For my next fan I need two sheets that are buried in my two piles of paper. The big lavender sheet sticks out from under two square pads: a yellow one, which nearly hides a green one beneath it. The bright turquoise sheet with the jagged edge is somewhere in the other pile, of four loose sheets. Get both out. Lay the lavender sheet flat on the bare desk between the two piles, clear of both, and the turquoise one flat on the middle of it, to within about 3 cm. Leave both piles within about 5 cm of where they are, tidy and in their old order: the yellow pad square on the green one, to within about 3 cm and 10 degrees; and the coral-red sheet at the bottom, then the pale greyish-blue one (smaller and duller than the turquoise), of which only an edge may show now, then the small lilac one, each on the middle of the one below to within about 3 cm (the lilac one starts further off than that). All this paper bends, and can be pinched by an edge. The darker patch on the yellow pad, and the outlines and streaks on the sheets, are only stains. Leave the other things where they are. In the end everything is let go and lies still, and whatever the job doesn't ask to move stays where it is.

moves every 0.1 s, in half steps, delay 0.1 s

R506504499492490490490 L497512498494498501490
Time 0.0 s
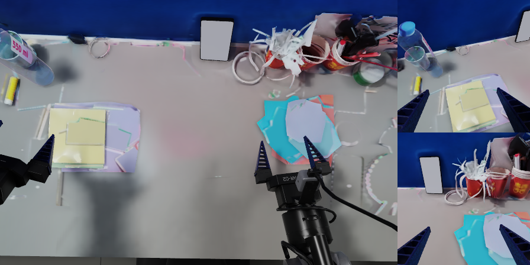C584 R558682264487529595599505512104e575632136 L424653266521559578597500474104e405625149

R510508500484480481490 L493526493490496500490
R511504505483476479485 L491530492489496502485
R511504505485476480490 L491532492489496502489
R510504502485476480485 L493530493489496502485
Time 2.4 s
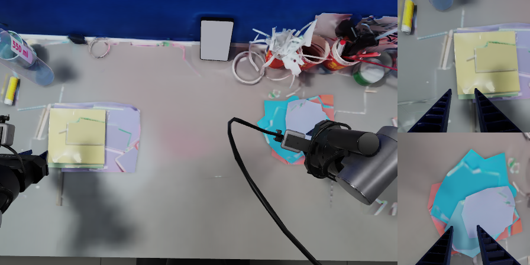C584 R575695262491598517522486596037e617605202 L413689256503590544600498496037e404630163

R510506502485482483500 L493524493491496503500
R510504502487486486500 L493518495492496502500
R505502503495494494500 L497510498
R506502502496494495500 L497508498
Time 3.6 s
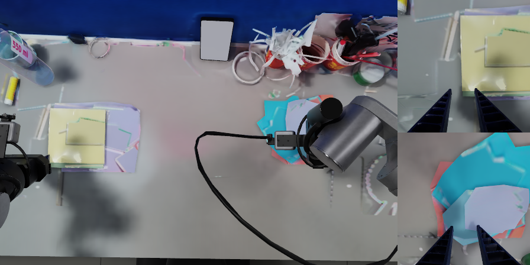C584 R579697262508600500500500600037e608607214 L411697253500594535600500500037e404631167

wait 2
R501506503
R502512504
R502512504
R503512502
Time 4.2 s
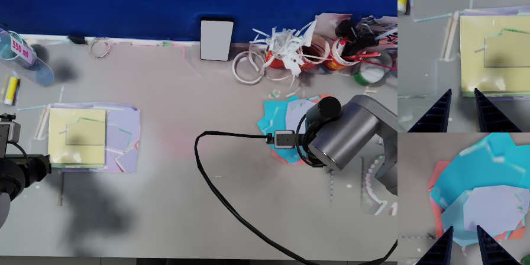C584 R579698263509600500500500600037e608608214 L411697253500594535600500500037e404631167

R503514502
R502514501
R503514499
R503516499
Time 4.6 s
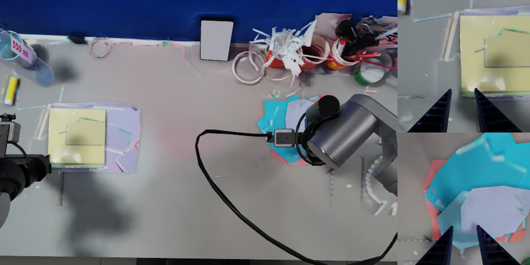C584 R580700264509600500499500600037e607609214 L411697253500594535600500500037e404631167

R504514501
R501514498
R501516498
R499516497
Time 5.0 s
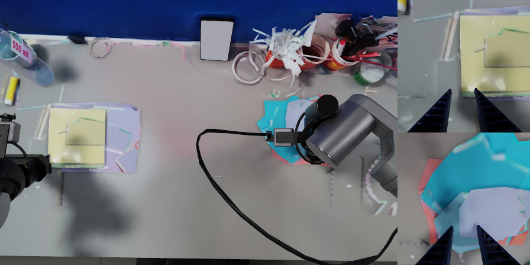C584 R580703264509600500499500600037e606610215 L411697253500594535600500500037e404631167

R499512497
R499510497
R502510497
R502512497
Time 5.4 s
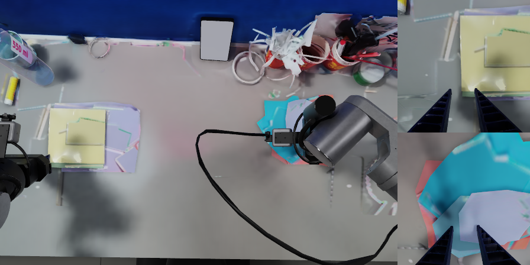C584 R580705264509600500499500600037e605611215 L411697253500594535600500500037e404631167

R499512497
R499510497e499494504
R499510497e501492506
R500500500
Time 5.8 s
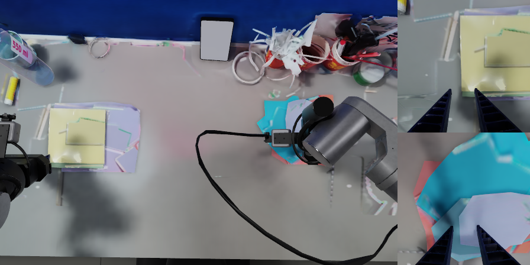C584 R580707264509600500499500600036e605611215 L411697253500594535600500500037e404631167

R500500500
hold
hold
R498500499500500500464
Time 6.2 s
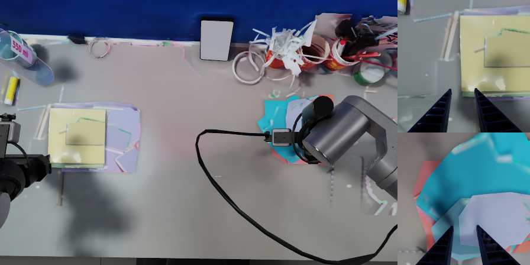C584 R580707265509600500500500600036e605610216 L411697253500594535600500500037e404631167

R498500499500500500464
R498500499500500500479
R498500499500500500492
R498470499500500500492
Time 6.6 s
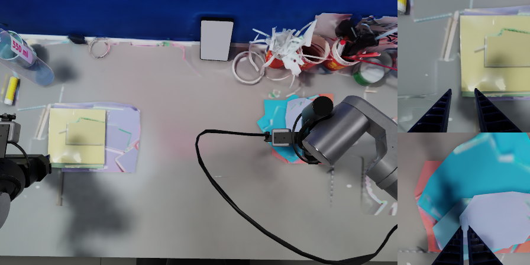C584 R580707264509600500500500600009e605610216 L411697253500594535600500500037e404631167

R500440500500500500492
R500454507
R498484506
hold
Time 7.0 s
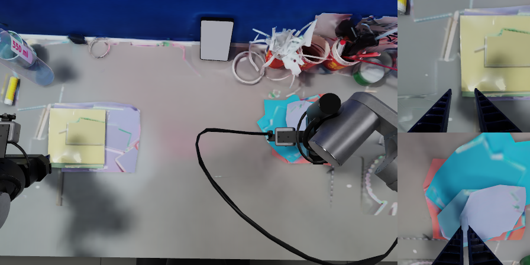C584 R580699264509600500499500600009e607607216 L411697253500594535600500500037e404631167

hold
hold
R509494472501500506492
R520488446502502508492
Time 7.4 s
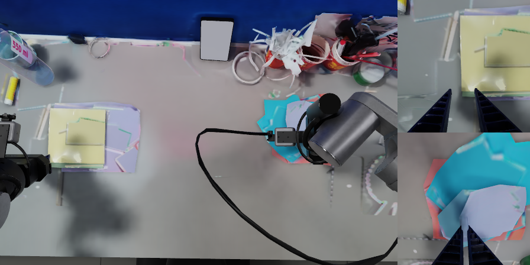C584 R580699264508600500499500600009e608606215 L411697253500594535600500500037e404631167

R520494450498502506492
R510498451500512507492
R512500438502524508492
R512502440500518507492
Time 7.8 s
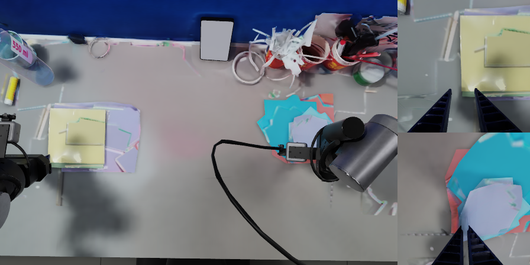C584 R584697253503600501507499600009e616602206 L411697253500594535600500500037e404631167

R509502445500522507492
R507500441500532510492
R509502438500534510492
R509502441502534508492
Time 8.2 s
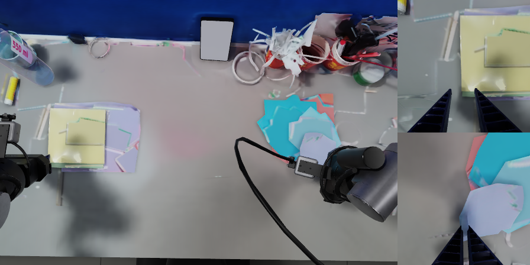C584 R586698241497600501528500596009e622597196 L411697253500594535600500500037e404631167

R508502442503532507492
R510500444503532507492
R511500442503534507492
R515500440504534508492
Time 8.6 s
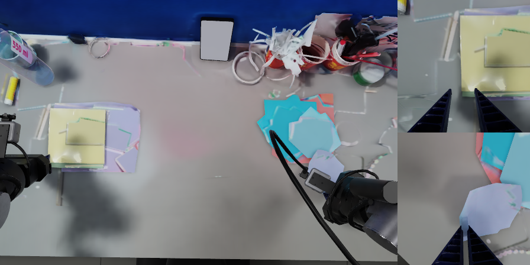C584 R588698230492600505552500586009e626590187 L411697253500594535600500500037e404631167

R516512435504530508492
R519522430505526506492e506468456
R512516450502516504492
R508526464501506503492
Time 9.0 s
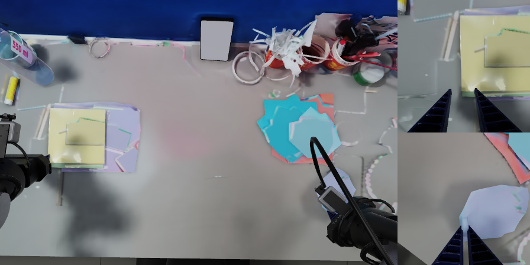C584 R591700218489599511569499573009e627582179 L411697253500594535600500500037e404631167

R509538477503504502492
R509530477499504502528
R504510491499500502528
R501502498500500500520
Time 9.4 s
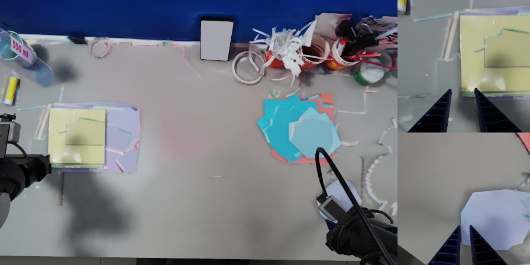C584 R593705214487598513570500571024e627584176 L411697253500594535600500500037e404631167

R502502497
hold
hold
hold
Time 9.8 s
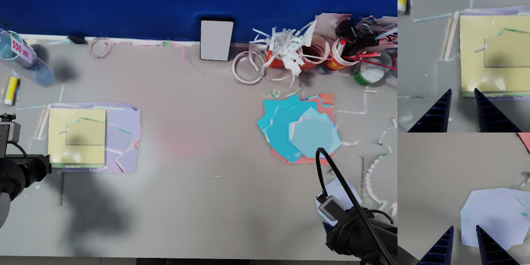C584 R593705213488598513570500571035e627583176 L411697253500594535600500500037e404631167

R494456520
R484414540
R487438540
R494482515
hold
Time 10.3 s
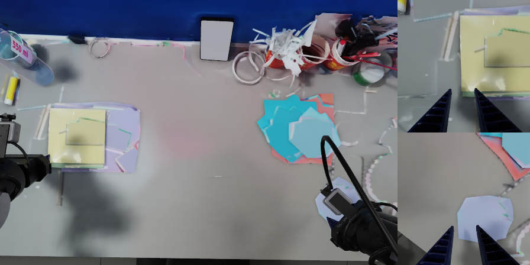C584 R591695218487598513570500571035e628576179 L411697253500594535600500500037e404631167

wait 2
R500504522503500499500e501512503
R495516570508502503500e499548509
R482526624514504507500e493586524
R462526661518504510500e481606545
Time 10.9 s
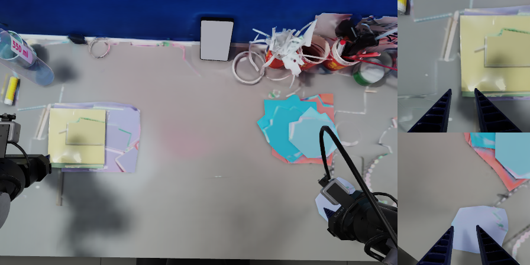C584 R589697228486598516571499571035e627583182 L411697253500594535600500500037e404631167

R436520663513502514500e469606566
R426510636510498514500e462584569
R447502587506496509500e471548548
R479500534e488518521
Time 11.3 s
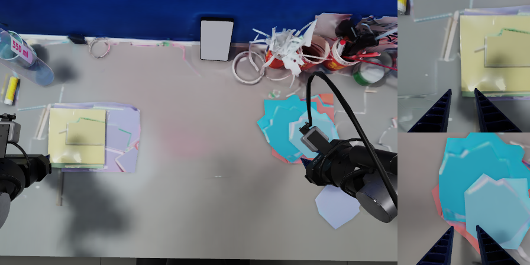C584 R576700256477594524570500571035e622601192 L411697253500594535600500500037e404631167

R500500507
hold
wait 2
R501512503
R499524504
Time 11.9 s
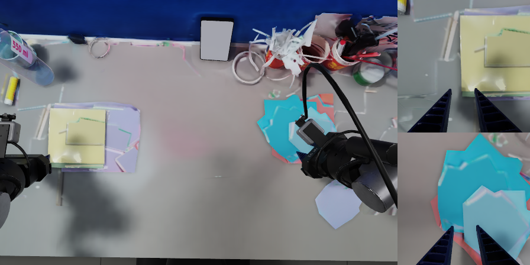C584 R575701259476594524570500571035e620603194 L411697253500594535600500500037e404631167

R498528506500498500500
R500528507500496500500
R501522506
R499514502
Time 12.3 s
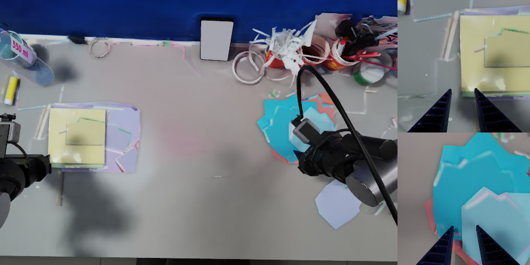C584 R575706260475594523569500573035e618607195 L411697253500594535600500500037e404631167

R499506502502500501465
R500502500502500501465
R502504497500500500480
R502502497498500499492
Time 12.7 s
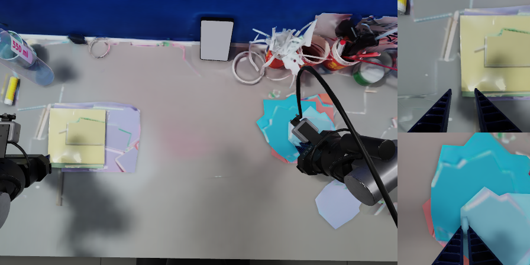C584 R574707261475594524569500573009e618608196 L411697253500594535600500500037e404631167

R502502497498500499492
R501502498498500499492
R501472498
R501442498
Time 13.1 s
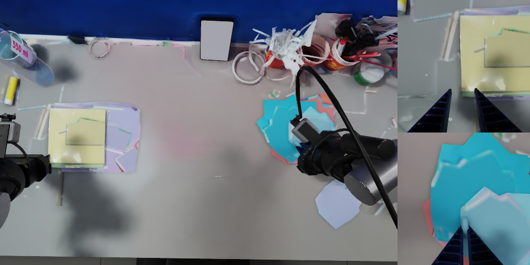C584 R575707260475594523569500573009e618607196 L411697253500594535600500500037e404631167

R497454508
R495482507
R497496501
R499498502
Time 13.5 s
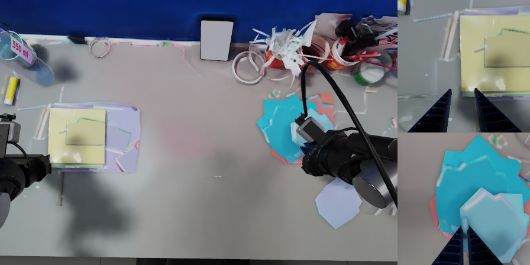C584 R575700260475594523569500573009e620603195 L411697253500594535600500500037e404631167

R498498503
R498498503
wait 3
R482490477503500502492
R463482455505500503492
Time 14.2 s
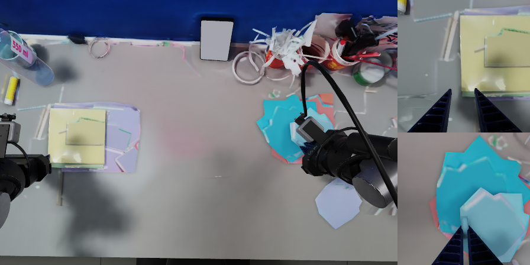C584 R574700260475594524569500572009e620603195 L411697253500594535600500500037e404631167

R470490462
R471496461502492504492
R468498448504488505492
R459502436502486504492
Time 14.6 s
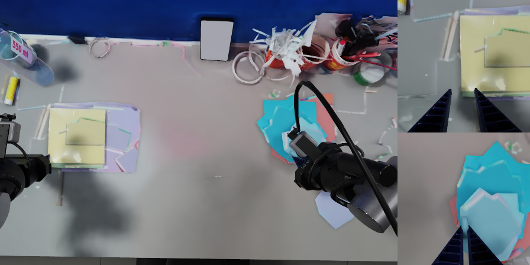C584 R568697252472592526567499575009e622601190 L411697253500594535600500500037e404631167

R459504436502482504492
R459502433501478506492
R463502433502478504492
R463502433502478504492
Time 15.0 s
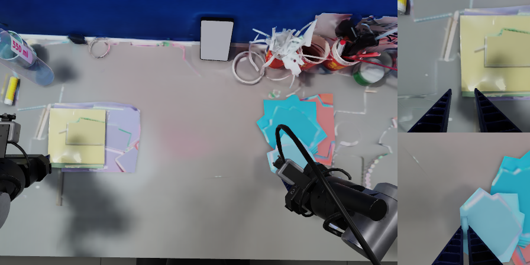C584 R560697240466591524556499583009e623600185 L411697253500594535600500500037e404631167

R461502429501476506492
R465502434501478506492
R465502434501478506492
R463502433501478506492
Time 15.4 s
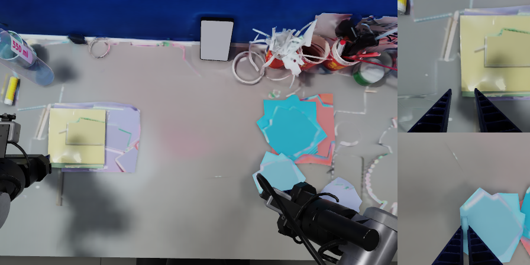C584 R552698227459589519541499591009e624599181 L411697253500594535600500500037e404631167

R463500433499480504492
R461510437499482504492
R458518437501484506492
R469518447499488504492
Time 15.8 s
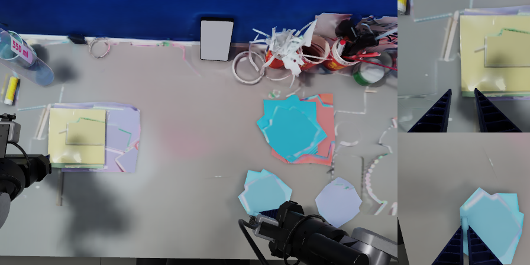C584 R545699215454588515528499596009e624601178 L411697253500594535600500500037e404631167

R476528461499494504492
R481540472499496504492
R490528479497498501528
R500508493498500499528
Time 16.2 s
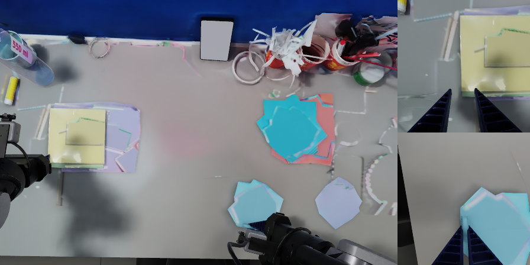C584 R540705208451586512523499597012e622606174 L411697253500594535600500500037e404631167

R499500497500500500520
hold
hold
hold
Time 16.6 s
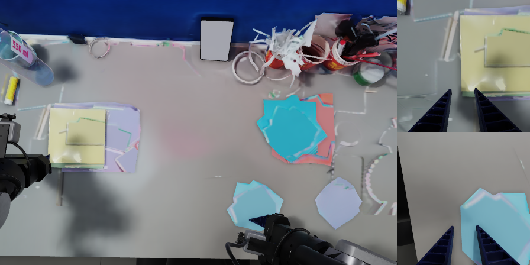C584 R540705208452587512523500597035e621607174 L411697253500594535600500500037e404631167

hold
R480458508
R460414516
R468434519
